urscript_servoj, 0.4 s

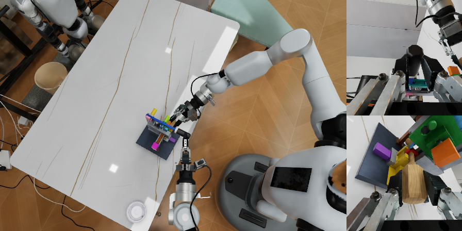R joints -141 -39 75 91 35 29 -1, 581 -55 61, 42 83 -35, 71 -6 71, 34. L joints -21 -22 61 -115 4 -20 -4, 487 5 250, 40 -91 -6, -9 3 -100, 23. Camera 450 205 1100, 13 -28 -95, -91 -41 0
servoj([-2.4532, -0.6780, 1.3022, 1.5832, 0.6170, 0.5109, -0.0105]) # right
rq_move(171) # right
servoj([-0.3686, -0.3892, 1.0667, -2.0036, 0.0769, -0.3523, -0.0706]) # left
rq_move(198) # left

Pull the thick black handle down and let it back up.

rq_move(255) # right
servoj([-0.5079, -0.4097, 1.0164, -1.9726, -0.2922, -0.3193, 0.2458]) # left
rq_move(255) # left
